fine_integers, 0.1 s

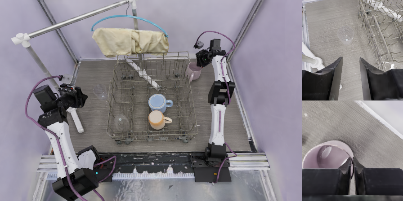R 630 -328 78, 59 36 -73, 57 -82 6, 6. L 271 342 269, 87 -23 -44, -25 -97 1, 37. Camera -161 -8 953, 50 1 -87, -1 -100 -2
62988,-32755,7766,-26336,-8696,-10764,594,27088,34211,26946,25253,-3179,15823,3703

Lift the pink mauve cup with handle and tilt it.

62137,-32997,9673,-26369,-8612,-10786,0,27635,33756,26992,25462,-2428,15409,3736
